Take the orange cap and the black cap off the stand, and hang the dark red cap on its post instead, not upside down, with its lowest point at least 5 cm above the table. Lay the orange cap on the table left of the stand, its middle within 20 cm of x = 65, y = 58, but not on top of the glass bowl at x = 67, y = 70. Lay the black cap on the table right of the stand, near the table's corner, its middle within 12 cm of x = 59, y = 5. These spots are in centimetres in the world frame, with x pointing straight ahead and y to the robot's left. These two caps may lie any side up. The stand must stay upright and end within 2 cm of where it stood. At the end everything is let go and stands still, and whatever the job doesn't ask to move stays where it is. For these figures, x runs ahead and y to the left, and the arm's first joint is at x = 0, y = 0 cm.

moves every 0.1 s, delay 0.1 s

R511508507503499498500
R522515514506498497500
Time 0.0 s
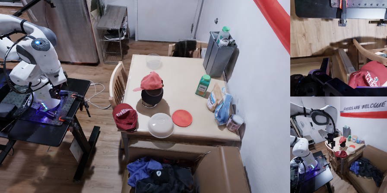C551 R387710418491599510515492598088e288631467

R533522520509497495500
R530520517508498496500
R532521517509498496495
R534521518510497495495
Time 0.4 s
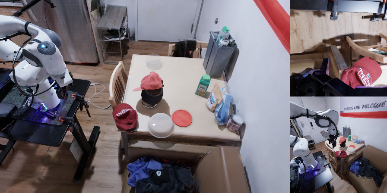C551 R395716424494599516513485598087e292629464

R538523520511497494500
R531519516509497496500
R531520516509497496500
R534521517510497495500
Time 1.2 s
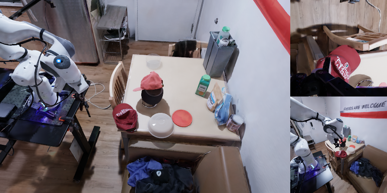C551 R412728435500595533507467594082e308623456

R540521518510497494500
R534517513508497496500
R535518512508497496500
R538519513508497495500
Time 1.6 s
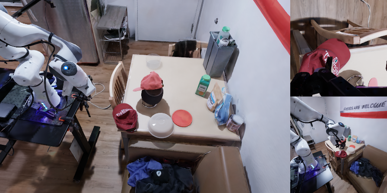C551 R419733441503592540503460592078e316622453

R542521516509497494500
R535518511507497495500
R536520511507497496495
R539521512508497495495
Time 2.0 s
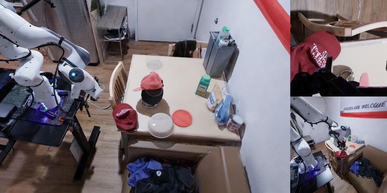C551 R428739446506588548499452588077e327621452

R543523514509497494500
R537520510506497495500
R538522510506497496500
R540522512507497495500
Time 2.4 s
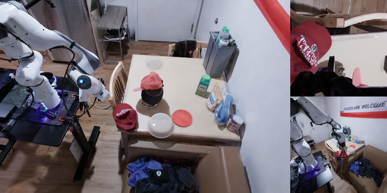C551 R438745452509583556495444583072e342622454

R543523515509497494500
R535519512507497496500
R535520514508496496495
R538520518509496495495
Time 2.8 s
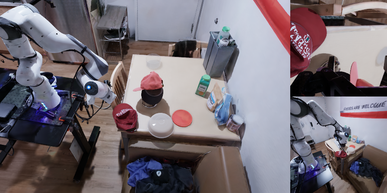C551 R446751456511579561491440580072e353625455

R542521521511495494500
R535518516509496496500
R536520516509496496500
R539520516510496495500
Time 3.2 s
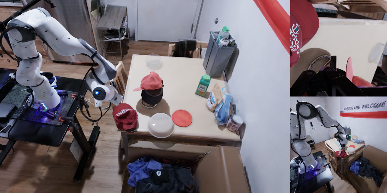C551 R455757462512573567487435574067e365630457

R542521519511496494500
R535517514509497495500
R536519515510497495495
R539519516511496494495
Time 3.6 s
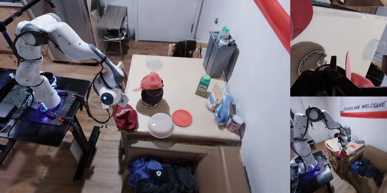C551 R463763467513568572482430569067e376637458

R542519518512496494500
R536517514510497495500
R533517513509497495500
R530513511509498495500
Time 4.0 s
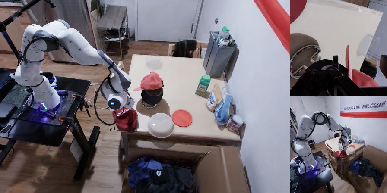C551 R473770473513561578477425562062e386645458

R528510511508498495500
R525507509508498495500
R522505507507498496500
R520504506506499496500
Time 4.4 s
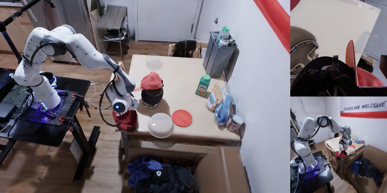C551 R478773476514557581475423558062e391651457

R518502505506499496500
R516501505506499496500
R515501505506499497500
R515501504505499497500
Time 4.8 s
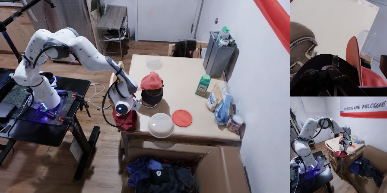C551 R481775477514555583473422556062e394654456

R514500503505499497500
R511499502504499497500
R509497502504500497500
R508496501504500497500
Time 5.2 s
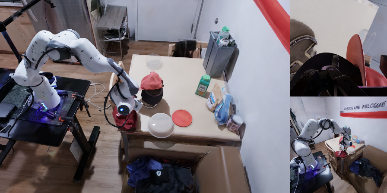C551 R482776478513554583472421555062e395656456

R507495501504500497500
R507495501504500498500
R506497500503500498500
R504499500
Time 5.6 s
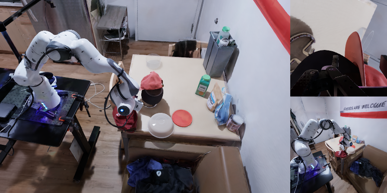C551 R484775478514552584471421553062e395657455

R502500500
hold
hold
hold
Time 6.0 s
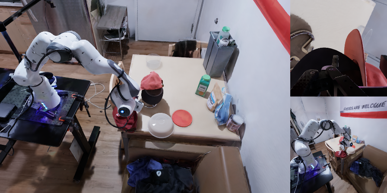C551 R484775478515550585470420552062e396658454

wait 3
R499502511
R498504519
R498506524500501500500
R497508521
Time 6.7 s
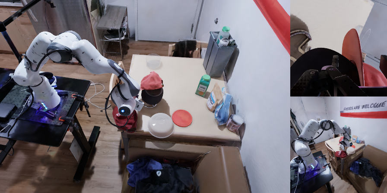C551 R485775482514548586470419550062e396658455

R497511516498502501500
R498512512497502500500
R499512509497502500500
R499512508496502500500
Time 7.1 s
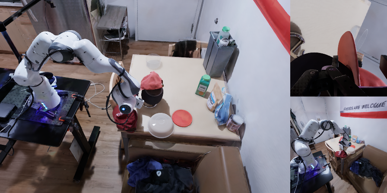C551 R485776487514547587470418549062e397659457

R499512508496502500500
R500512508496502500500
R500511508496501500500
R499510506496501500500
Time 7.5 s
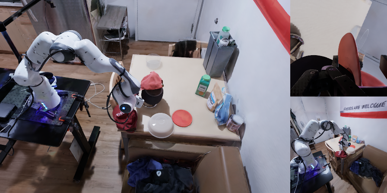C551 R485778489515547587471418550062e397659457

R499509503496501500500
R500508501496502500500
R500507499497502500500
R500507499497502500500
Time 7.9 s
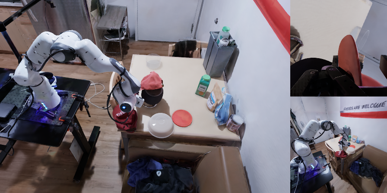C551 R485778491514548587471418550062e397660458

R499506499497501500500
R499505500497501500500
R498503501
R498501501
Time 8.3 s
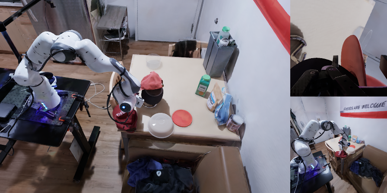C551 R485780490515549586471419552062e397660458

hold
R499498499
R499497499
R499497499
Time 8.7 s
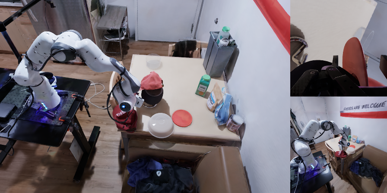C551 R485781491515550585471420552062e397660459

R499497499
R500497499
R500497499
R500498499
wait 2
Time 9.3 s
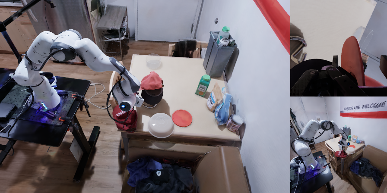C551 R485780491516550585471420552062e397659459

hold
hold
R500501499500500500460
R500501499500500500460
R500501499500500500460
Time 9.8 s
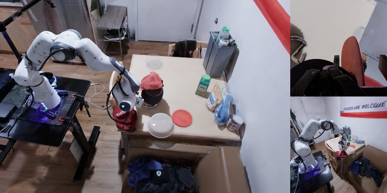C551 R485780490516550585471420553055e397659459

R500501500500500500460
R500501500500500500460
R500500500500500500470
R500500500500500500480
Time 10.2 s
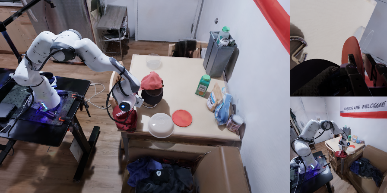C551 R485780490516550585471420553010e397659459

R500500500500500500490
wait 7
R499490502
R498480504
R497471505
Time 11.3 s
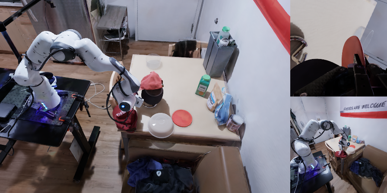C551 R485779490516550585471420553003e397658459

R495463507
R494471507
R493481506
R493491505
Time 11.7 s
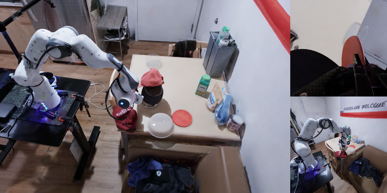C551 R485771491518549585470420552002e394654459

R494498503499499503498
R495500503499499503498
R497499502
R498498501
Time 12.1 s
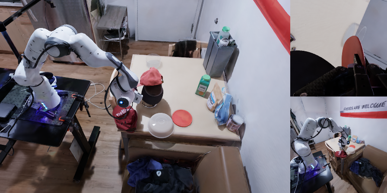C551 R484770492517549585471420552002e392652459

hold
hold
hold
hold
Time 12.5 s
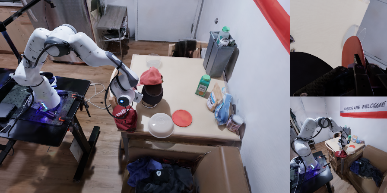C551 R484770492516550585472420552002e392651460

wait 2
R498478503
R495455507
R493436513
R490424517
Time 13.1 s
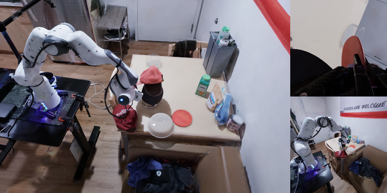C551 R484765493516550585472420553002e389649460

R491436527501502501498
R493452534501504502498
R494472533500504502498
R498488538501505503498
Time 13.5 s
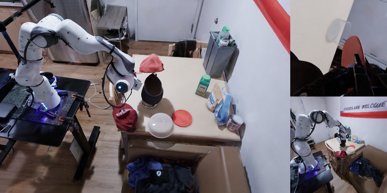C551 R483745500516550585473420553002e380639462

R503495543502507503498
R508497547503509503498
R508498537503507502498
R509496538503507502498
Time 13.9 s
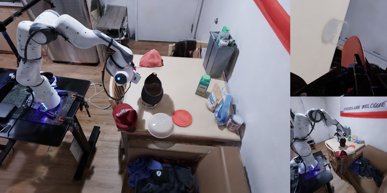C551 R482744512518551584478419554002e376637466

R511495539504508502498
R512494544504509503498
R510495536504508502498
R511495538503508502498
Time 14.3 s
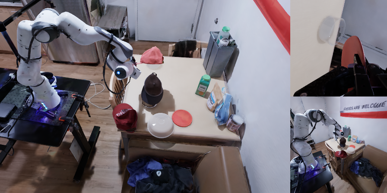C551 R484743524522551583483418555002e376637469

R513494540504508502498
R515494545504509503498
R514495537504507502498
R518499539503508502498
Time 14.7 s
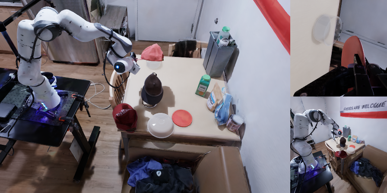C551 R485742536525551582490417554002e375637473

R522503540504509503498
R525507542504510503498
R530517543504510504498
R535525541504511505498
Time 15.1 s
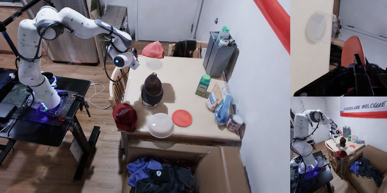C551 R487742547530550581496416554002e377639478

R538529536505511505498
R541535531505512505498
R543538528505512505498
R545540527505512505498
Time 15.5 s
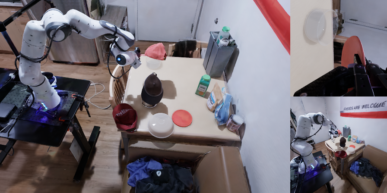C551 R493749554534551579505415552002e382644482

R538532522504510503498
R538532523504510503498
R539533523504511503498
R542536525505512504498
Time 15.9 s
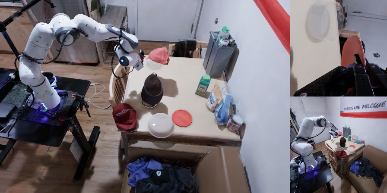C551 R501758560539551577514415550002e389655487

R536531522504510503498
R536535522504510503498
R536538521504511504498
R538540522505511504498
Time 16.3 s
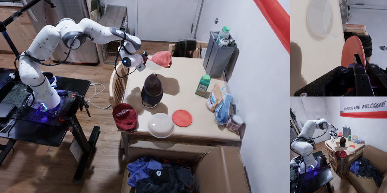C551 R508767564543552574521415548002e394665491

R534547520505510503498
R531552518504509502498
R526550514504507501498
R521547510504506500498
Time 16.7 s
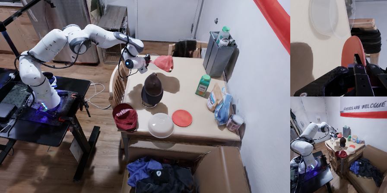C551 R513777568545552572526415545002e397675495

R518542507503505500498
R516536505503504499498
R514531504503504498498
R512526504503503498498
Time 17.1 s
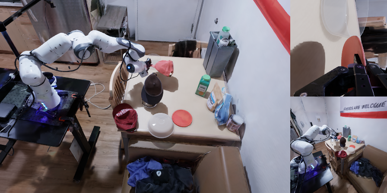C551 R515788569546553572529415544002e400685496

R511519504502503498498
R510517504502503498498
R509515504502502498498
R508516503502502498498
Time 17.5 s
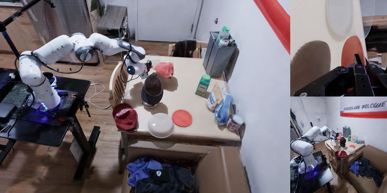C551 R516793570546552572529415544002e401690497

R508517503502502498498
R508518503502502498498
R507517503502502498498
R507514503502502498498
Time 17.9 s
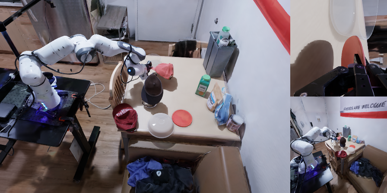C551 R516796570546553572529415544002e401693497

R507510503502502498498
R507508503502502498498
R507507503502502498498
R506507502502502498498
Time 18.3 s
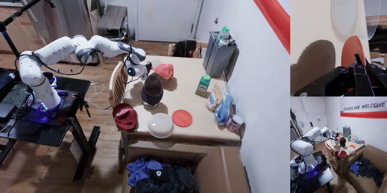C551 R517796570546552572529415543002e401694497

R506507502502502498498
R505505501
R504502500
R503499499
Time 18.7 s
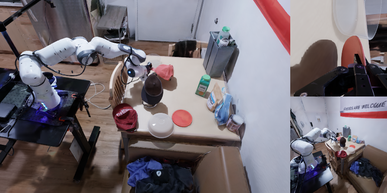C551 R517799570548551572529414542002e401697497

R502497499
R501497499
R499498499
R498499499
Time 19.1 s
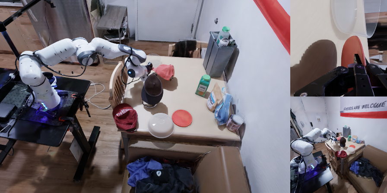C551 R519798570549550572528413541002e401698497

R498500500
R497500500
R497500500
R498500500
R498500499
R498500499
R498503499499500500520
R498507499499500500520
R498509499500500500540
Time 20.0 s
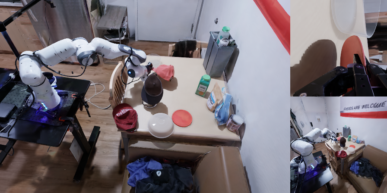C551 R518799570549550572528413541013e402698497

R498512500500500500530
R499514500500500500540
R500514501500500500534
R501511501500500500524
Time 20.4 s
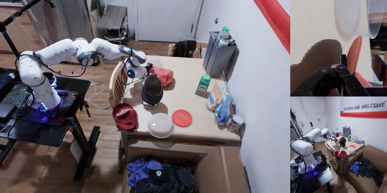C551 R517801570549551571528414542046e402699497

R503510502501500500537
R504510502501500499528
R505509503501500499519
R505507503501500499510
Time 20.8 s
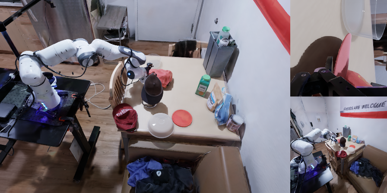C551 R517803569548551571529414542082e402700497

R505505503
R505503503
R505502503
R505502503
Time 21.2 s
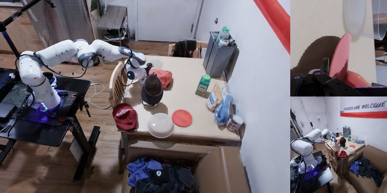C551 R517805569548551571529414542088e402702497

R504502503
R503502503
R502501502
R501500502
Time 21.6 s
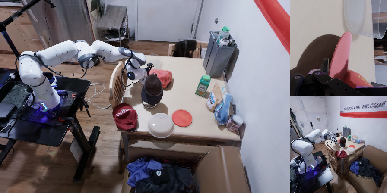C551 R518805570549550571528414542088e402704497

hold
hold
hold
hold
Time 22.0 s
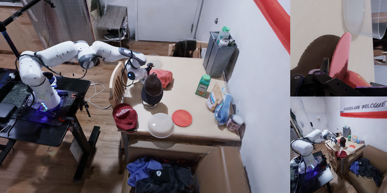C551 R518805570549550571528413541088e401704497

hold
hold
hold
hold
hold
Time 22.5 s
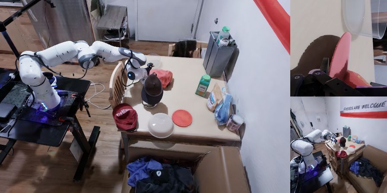C551 R518805570549550571528413541088e401704497

R486498491
R473496483
R474495483
R467490478
